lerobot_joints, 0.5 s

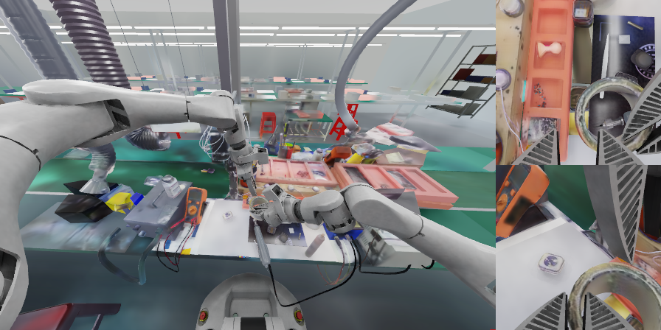R joints -41 -59 -28 -146 75 -59 -24, 415 -7 127, 47 53 -70, 75 -66 0, 16. L joints -46 33 98 -103 -49 60 -46, 489 -9 179, 0 -26 -97, -100 1 0, 37. Base. Camera 51 25 655, 80 -1 -60, 0 -100 1
{"right_j1.pos": -41.5, "right_j2.pos": -59.0, "right_j3.pos": -28.0, "right_j4.pos": -145.9, "right_j5.pos": 75.1, "right_j6.pos": -58.6, "right_j7.pos": -23.7, "right_grip.pos": 13, "left_j1.pos": -46.0, "left_j2.pos": 32.7, "left_j3.pos": 98.5, "left_j4.pos": -102.8, "left_j5.pos": -49.0, "left_j6.pos": 60.1, "left_j7.pos": -46.1, "left_grip.pos": 31, "forward.pos": 0.0, "left.pos": 0.0, "turn_left.pos": 0.0}

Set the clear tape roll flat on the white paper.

{"right_j1.pos": -41.4, "right_j2.pos": -59.0, "right_j3.pos": -28.0, "right_j4.pos": -145.8, "right_j5.pos": 75.1, "right_j6.pos": -58.7, "right_j7.pos": -23.7, "right_grip.pos": 0, "left_j1.pos": -39.7, "left_j2.pos": 27.3, "left_j3.pos": 98.3, "left_j4.pos": -98.6, "left_j5.pos": -48.8, "left_j6.pos": 59.7, "left_j7.pos": -41.3, "left_grip.pos": 32, "forward.pos": -0.2, "left.pos": -0.1, "turn_left.pos": 0.0}
